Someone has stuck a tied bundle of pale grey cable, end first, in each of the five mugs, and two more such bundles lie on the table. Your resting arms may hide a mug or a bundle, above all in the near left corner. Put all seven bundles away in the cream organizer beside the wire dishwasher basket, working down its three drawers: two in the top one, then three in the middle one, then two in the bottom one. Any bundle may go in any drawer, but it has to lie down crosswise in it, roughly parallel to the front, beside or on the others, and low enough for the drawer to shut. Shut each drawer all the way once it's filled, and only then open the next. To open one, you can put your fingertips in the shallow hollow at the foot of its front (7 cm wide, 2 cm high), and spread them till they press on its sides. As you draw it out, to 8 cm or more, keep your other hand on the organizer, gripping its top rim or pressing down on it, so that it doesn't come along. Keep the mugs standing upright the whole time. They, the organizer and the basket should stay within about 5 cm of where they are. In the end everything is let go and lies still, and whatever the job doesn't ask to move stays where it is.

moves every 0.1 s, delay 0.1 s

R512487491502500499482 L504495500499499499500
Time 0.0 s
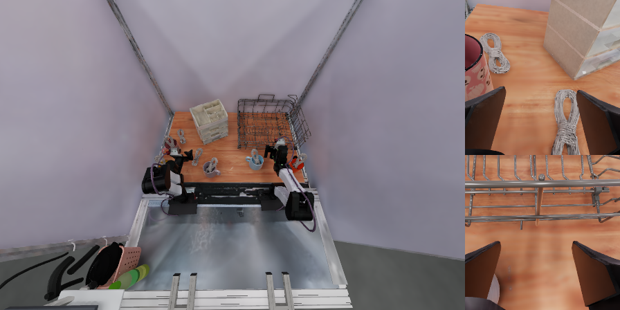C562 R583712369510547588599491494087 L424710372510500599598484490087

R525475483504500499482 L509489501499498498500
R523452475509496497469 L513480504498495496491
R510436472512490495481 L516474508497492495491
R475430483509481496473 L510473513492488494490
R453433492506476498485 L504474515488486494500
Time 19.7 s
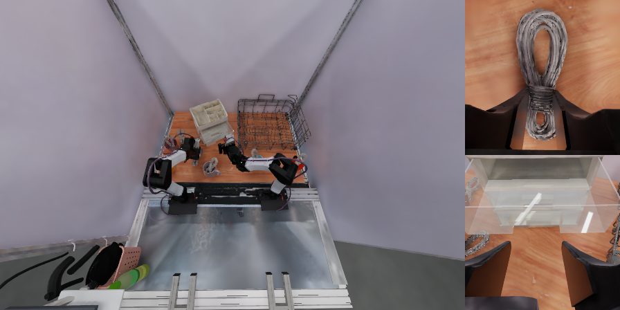C562 R492693373458511590591498542061 L439736367513586549598497479029

L488435484496503500490
L484417486498506500490
L482408484499509499490
L486404483498512500490
L493405482496514501490
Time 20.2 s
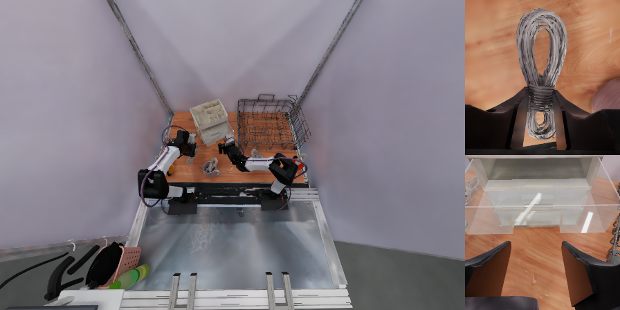C562 R492693373458511590591498542061 L435714363513588545597497478029

L502408486496517502490
L508411490496518503490
L515423498496519504490
L522433503496520505490
L536447512499523507490
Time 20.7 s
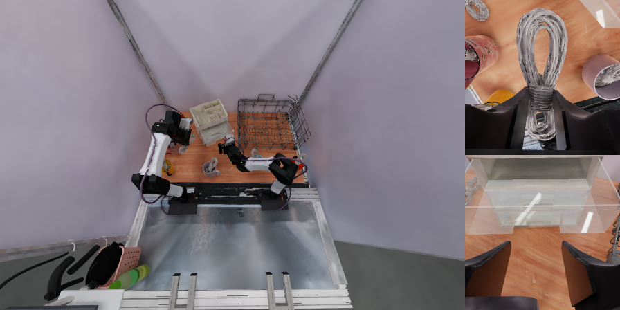C562 R492693373458511590591498542061 L436679365517589543593500463029

L544455519501525508490
L554474526504527509490
L558488532506528509490
L558509533507529509490
L557518537509531509490
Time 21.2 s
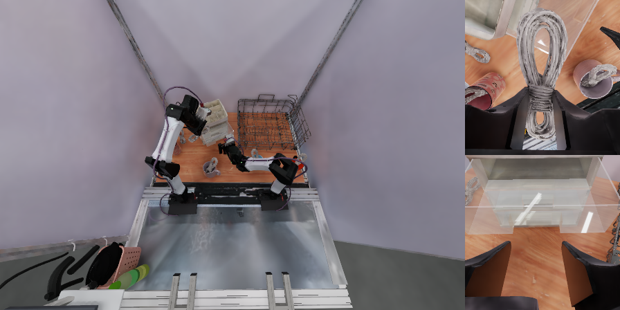C562 R492693373458511590591498542061 L459669376524590537576507435029

L548524544511529507490
L541524554513527505490
L530516557514521502490
L523507554514516501490
L515493540514511499490
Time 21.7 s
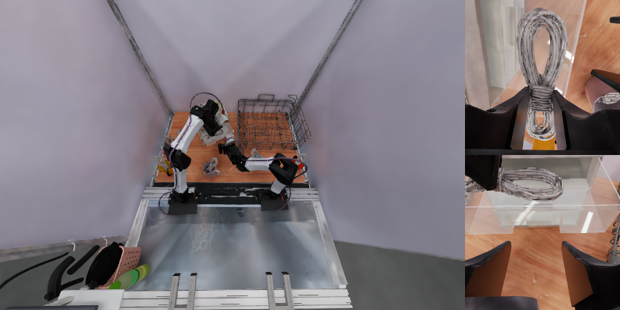C562 R492693373458511590591498542061 L475686388524593528552512415029

L509482526513507497490
L504477516511505497490
L503477512510504497490
L502477511509504497490
L502478511509503497490
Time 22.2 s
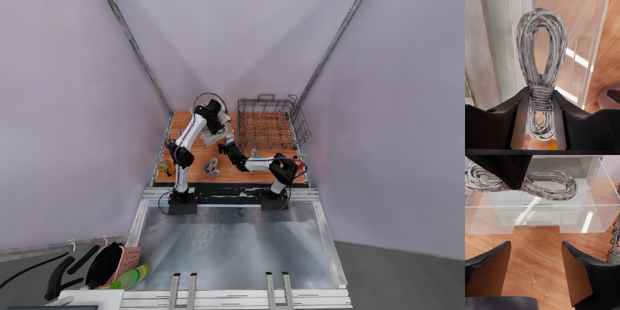C562 R492693373458511590591498542061 L478688394525592530547516413029

L502480510508503497490
L501486507506502497490
L500492503503501498490
L500495500
L500495498
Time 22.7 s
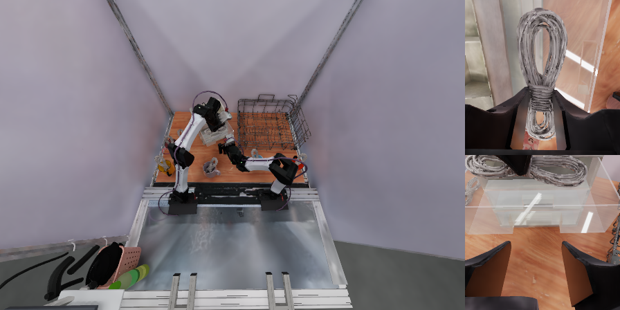C562 R492693373458511590591498542061 L479684397528589536544521413029

L500496498
L500496498
L499496498
L499496498
L499496498
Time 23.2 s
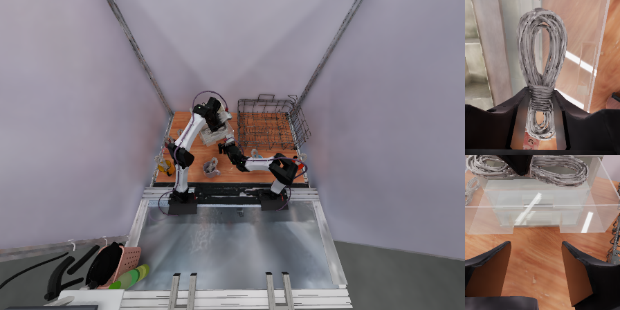C562 R492693373458511590591498542061 L479684397529589535544520413029

L499498499
hold
L499502500
L499503500
L499503500
L499502500
L499502500
L499502500
L500502500
L500502500
L500514501499499500490
L499526502498498500490
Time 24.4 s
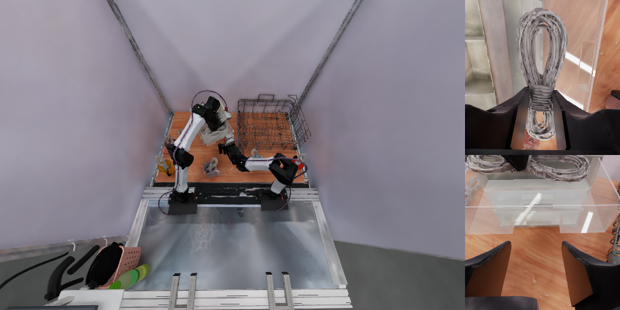C562 R492693373458511590591498542061 L479683397530588536544521413028

L499539503498496499490
L499540507500495498490
L502531511503496497490
L503521513505497496490
L504509512506498496490
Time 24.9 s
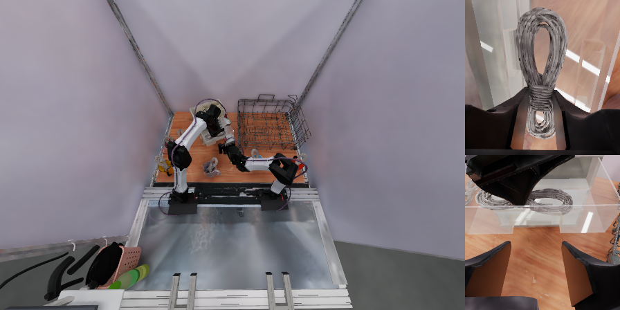C562 R492693373458511590591498542061 L477698395527591531547516413028

L502508508504498498490
L501507505
L500506502
L499506501500499501515
L499505500499499501515
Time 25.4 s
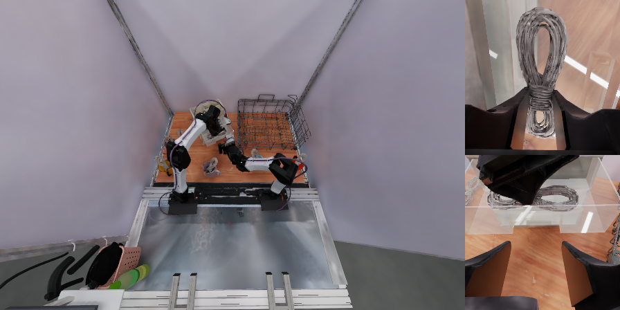C562 R492693373458511590591498542061 L479699398530588536548519414028

L498505499499499501514
L498504499
L498504499
L499502499
hold
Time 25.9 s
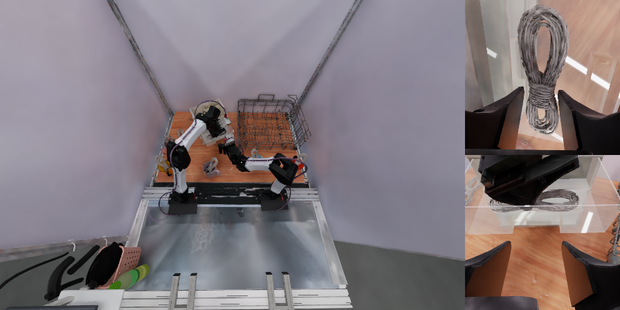C562 R492693373458511590591498542061 L478700398529589536548519415042

L499486498
L500472495
L499453491
L499444488
L495450478496498501505
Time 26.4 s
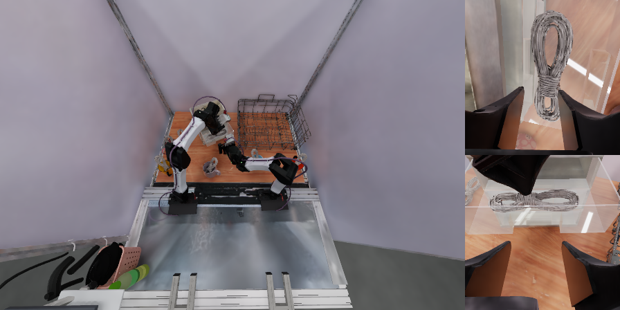C562 R492693373458511590591498542061 L478688399531586541550522416042

L491462469491496503505
L476478452488484502511
L465484439487474500508
L452493432490467498511
L446483435500463495506
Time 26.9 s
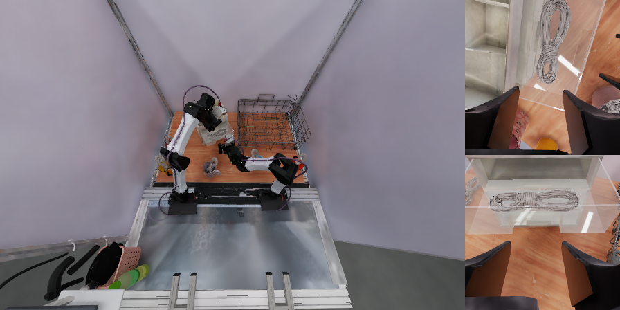C562 R492693373458511590591498542061 L472672388526587542562518424055

L442485448509463492510
L442493463515463491506
L439508479519464492510
L437518488520465493506
L434523491523467495510
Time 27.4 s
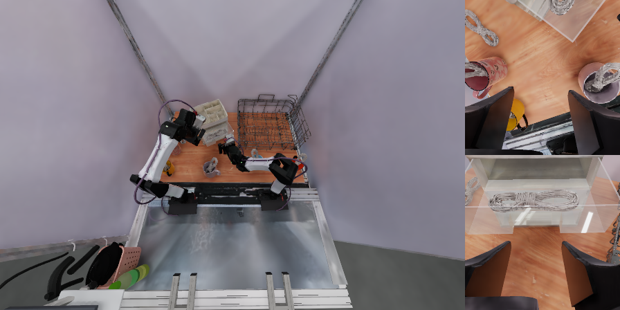C562 R492693373458511590591498542061 L447671363510582557589517459068

L431521492526467496506
L430519490528467498510
L429517489528467499506
L431516488527467500505
L432516486526466500500
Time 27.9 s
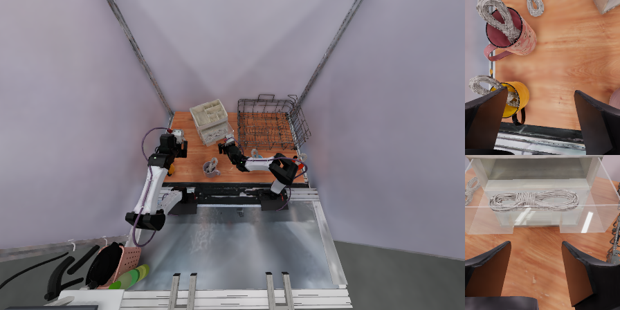C562 R492693373458511590591498542061 L419684352483564575598519506081

L437517487525466500500
L441517488524466499500
L445518495524468498500
L447517501524470498500
L456515508520476499500
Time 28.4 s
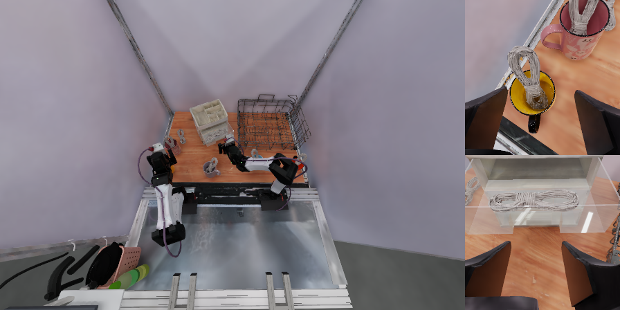C562 R492693373458511590591498542061 L395695342449544574584509553082

L465508513518482500500
L478495515515490502500
L485491512511494502500
L491489508507497503500
L494492506504498502500
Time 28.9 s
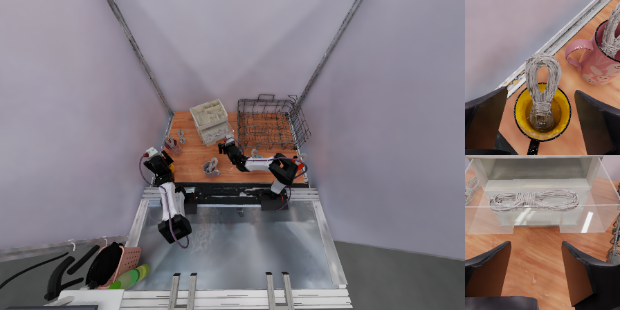C562 R492693373458511590591498542061 L385701343437535569573499568082

L495496504
L496498503
L497499503
L498500501
L499500501
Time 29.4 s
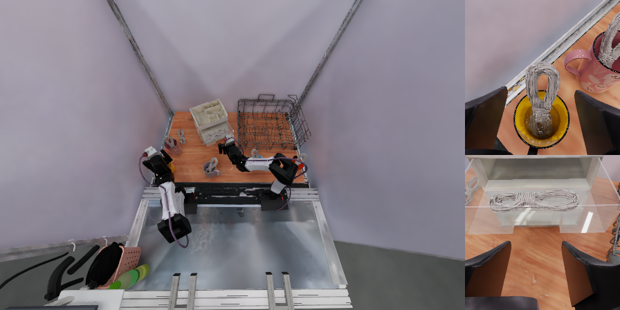C562 R492693373458511590591498542061 L384699345435532569572498569082

hold
hold
hold
hold
L499502501501504500500
L498504502503507499500
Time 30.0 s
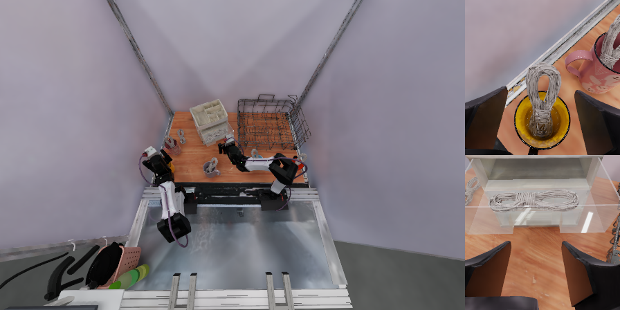C562 R492693373458511590591498542061 L384699344435532569572498569082

L497508504504512499500
L500511507505518499500
L502515513504520500500
L503515519504520501500
L505516522503517502500
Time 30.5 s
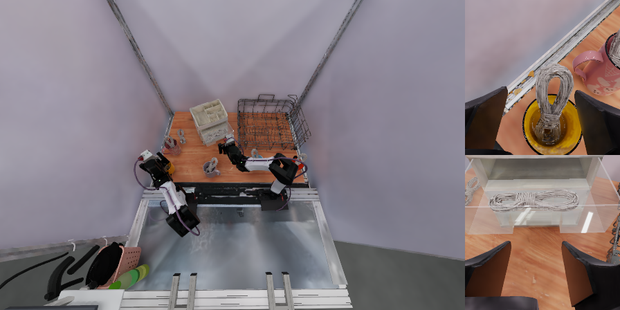C562 R492693373458511590591498542061 L379703343439531573575492566082

L503514521502513503500
L500508518503509504500
L498504516504506505500
L499498512504505505500
L501496509503505505500
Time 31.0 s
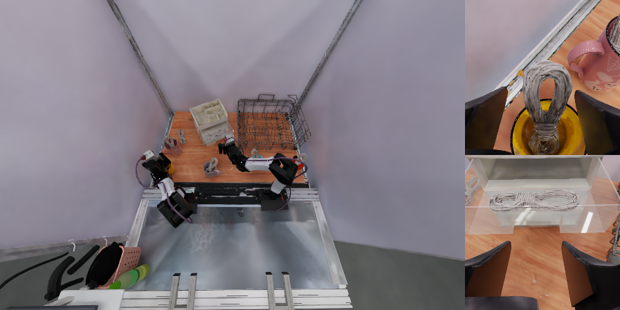C562 R492693373458511590591498542061 L378712349447533578580490559082

L502494505502505504500
L504496504501505504500
L505499503500505502460
L506501503500505502460
L505501502499504501460
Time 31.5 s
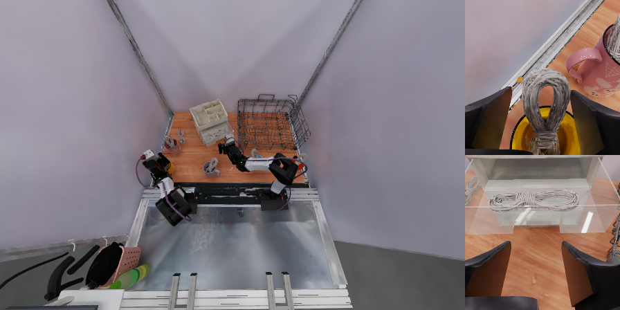C562 R492693373458511590591498542061 L378710351447529580581490557060

L503502501499502501460
L502502500499501501460
L501502499499500500460
L501502499499500500460
L498486502
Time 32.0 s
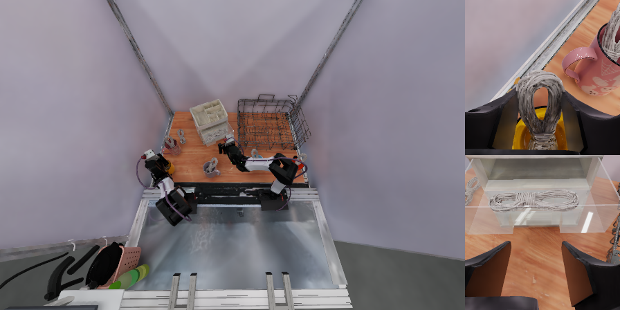C562 R492693373458511590591498542061 L379710351449528581583491555048

L496471505
L493455508
L491442511
L490436512
L492439511
